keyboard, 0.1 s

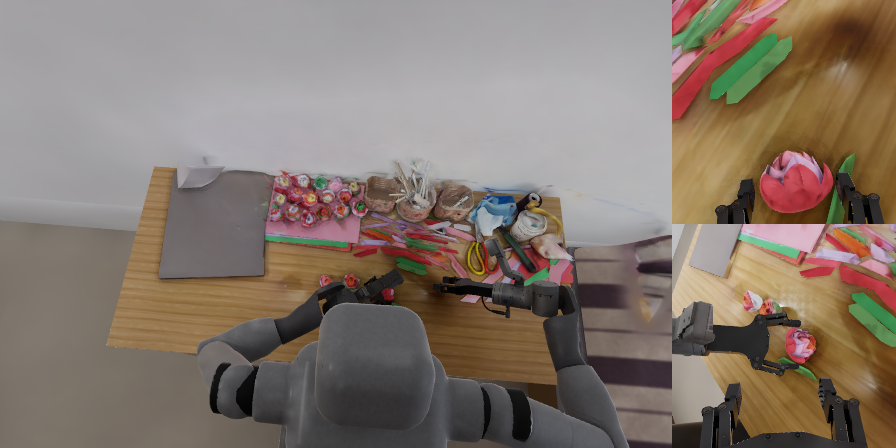R 301 1147 279, -82 50 27, 57 70 43, 64. L 161 1295 287, 56 77 31, 48 0 -88, 66. Camera 1328, 1 93 37, 100 -1 0

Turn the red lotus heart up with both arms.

L> d2 f2 w1
